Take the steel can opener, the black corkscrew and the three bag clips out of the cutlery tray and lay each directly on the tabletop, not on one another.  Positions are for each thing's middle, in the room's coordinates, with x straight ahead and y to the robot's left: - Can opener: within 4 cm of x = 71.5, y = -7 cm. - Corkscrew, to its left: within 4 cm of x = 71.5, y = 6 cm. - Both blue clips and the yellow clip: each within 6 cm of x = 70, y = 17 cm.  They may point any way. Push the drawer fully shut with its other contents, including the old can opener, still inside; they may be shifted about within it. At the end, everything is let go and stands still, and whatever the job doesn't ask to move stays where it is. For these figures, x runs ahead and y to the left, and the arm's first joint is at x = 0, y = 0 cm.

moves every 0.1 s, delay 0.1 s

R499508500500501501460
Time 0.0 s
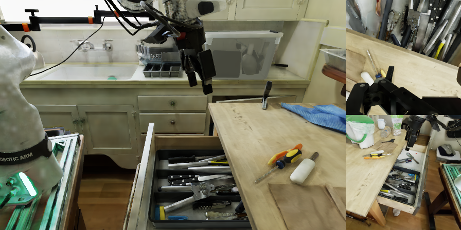C527 R519548376525597497470511595088e392447360

R498517499499502502460
R495536499498506504460
R494552498496510506460
R493572497493515510464
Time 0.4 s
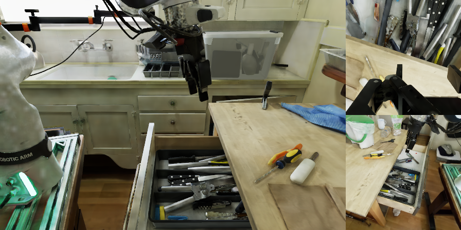C527 R517555376521598495474511596058e397447361

R493586496491519513473
R494595496490521515483
R496599496490522515492
R502596497492517512500
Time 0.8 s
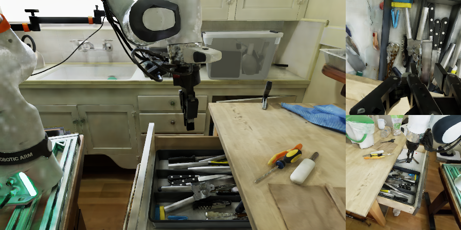C527 R511581375504599484491517598031e414449365

R507592497495513508500
R510580498497507504500
R511569498498504501500
R511550497
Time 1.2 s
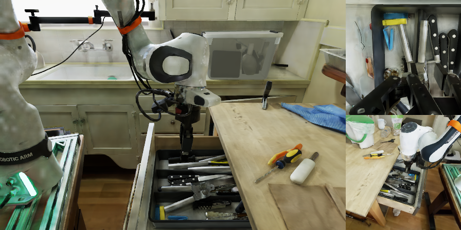C527 R509606375494598480499520598031e435455369

R511535497
R511519497
R511508498
R510501498
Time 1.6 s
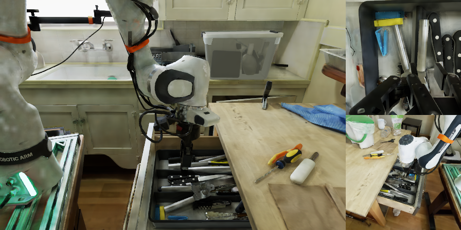C527 R510615375493598480500520598031e444460370

R509498499
R508498498
R507499498
R506499498
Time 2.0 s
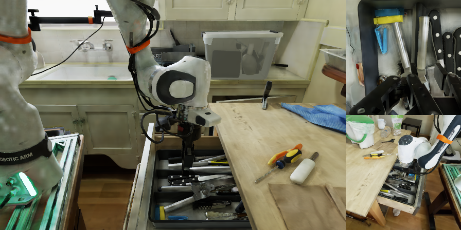C527 R511615375494598480500520598031e445460370

R504500499
hold
hold
hold
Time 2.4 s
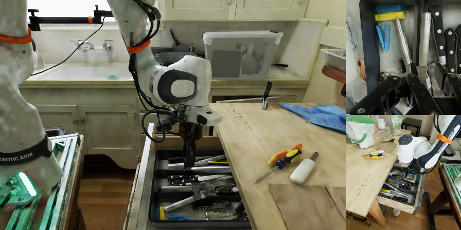C527 R512615375495598479500521598031e445460370

hold
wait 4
R499506500
R498513500
R497527499
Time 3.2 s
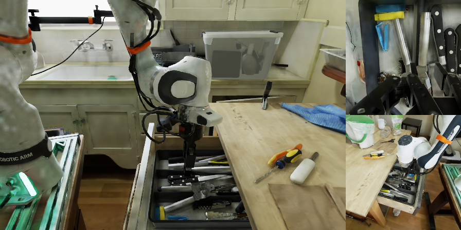C527 R512616375495598479500521598031e447461370

R497538499
R497540498
R498539497
R500530497
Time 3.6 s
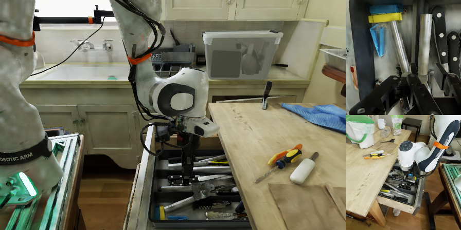C527 R511626374495598479500521598031e452466372

R502522497
R502513498
R503508499
R502503500
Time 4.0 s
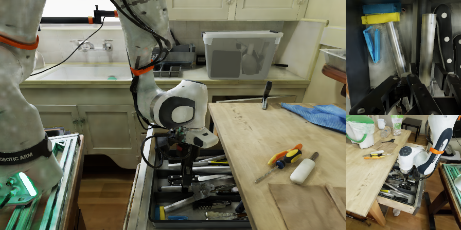C527 R511632373495598479500521598031e456470373

hold
hold
hold
hold
R500500500500500500469
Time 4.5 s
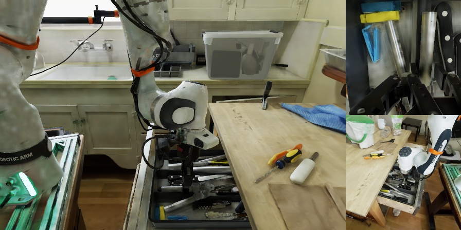C527 R511632373495598479500521598031e457470373

R500500500500500500469
R500500500500500500471
R500500500500500500480
R499500499500500500483
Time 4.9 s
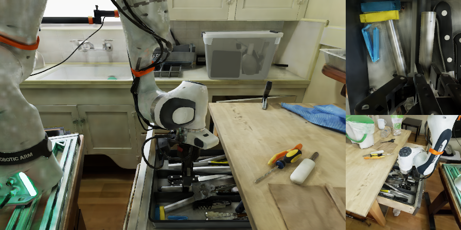C527 R511632373495598479500521598017e457470374

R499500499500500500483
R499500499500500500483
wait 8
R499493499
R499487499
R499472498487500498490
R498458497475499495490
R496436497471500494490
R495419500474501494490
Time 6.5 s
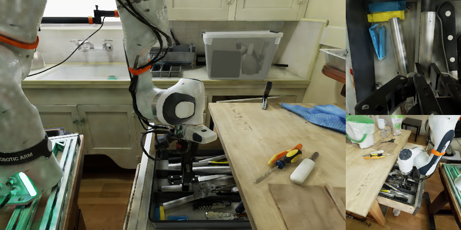C527 R511627372498593464500536593017e452467378

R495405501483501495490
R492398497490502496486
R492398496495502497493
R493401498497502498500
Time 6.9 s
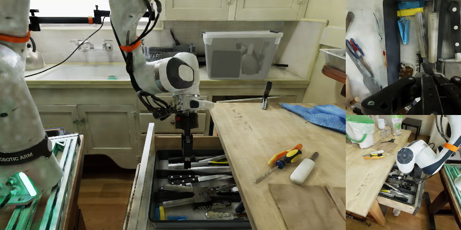C527 R513603374504587450504550587000e439458380

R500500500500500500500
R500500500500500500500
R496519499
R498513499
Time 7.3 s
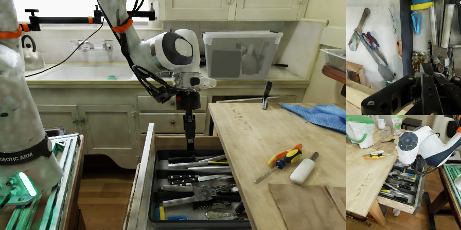C527 R514595373506586449505550586000e431454375

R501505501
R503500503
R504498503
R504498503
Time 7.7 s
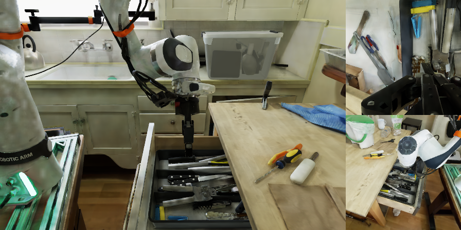C527 R513596372505586449505551586000e433455376

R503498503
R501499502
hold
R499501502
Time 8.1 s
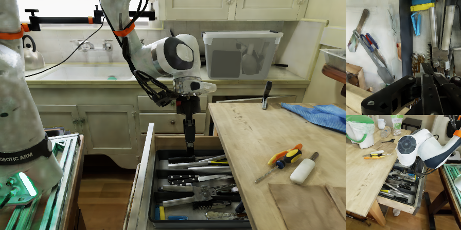C527 R514596373506586449505551586000e433455376

hold
hold
hold
hold
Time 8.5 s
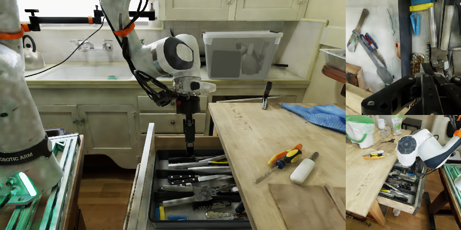C527 R514596373506586449505550586000e433455376

hold
R498508500503501502531
R498515500507501503531
R496533502519501507529
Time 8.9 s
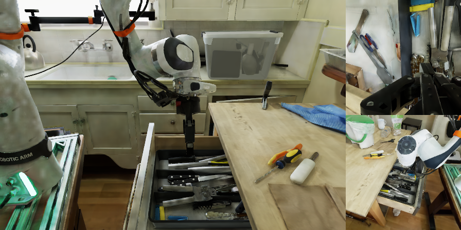C527 R514597373504587450505549587011e434455376

R495547503529500511520
R495553500526500510511
R496553497519499507500
R497543500510498503500
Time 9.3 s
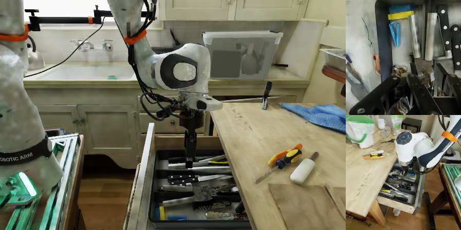C527 R513610372495596473503527596031e441459375

R497534506506498501500
R499520508503499500500
R501509506
R503501504
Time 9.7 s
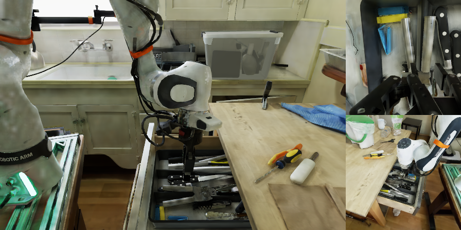C527 R512619373493597476501524597031e447463375

R503498502
R502498502
R501498502
R500499502
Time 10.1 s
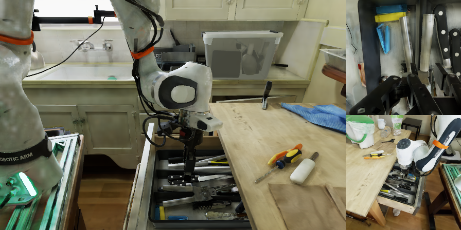C527 R512619373494597477502524597031e448463375

hold
hold
hold
R498499500
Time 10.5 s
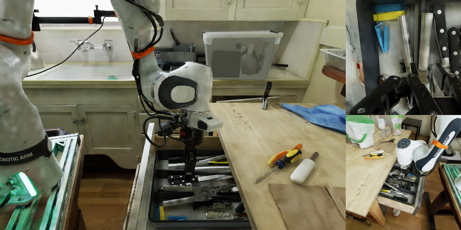C527 R513619374494597477502523597031e448463375

R498499499
R498499499
R498499499
R498499499
R499499499
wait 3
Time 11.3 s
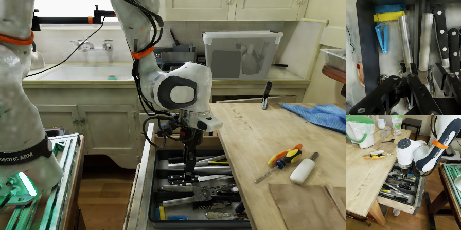C527 R512619374494597477502523597031e448463376

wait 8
R499509500
R499518500
R499529499
R500540497
R501540496
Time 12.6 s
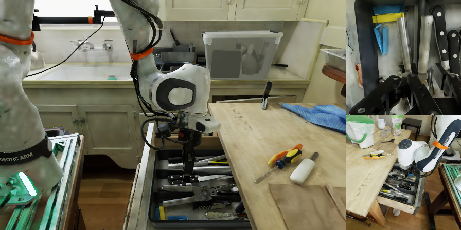C527 R511622374495597478501522598031e449464376

R502537496
R505528497
R508520498
R509514499
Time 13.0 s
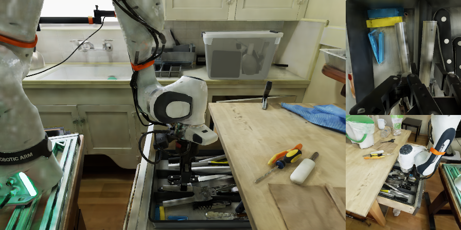C527 R510629372494597478501522598031e453468377

R509511500
R508510500
R507510500
R506509500
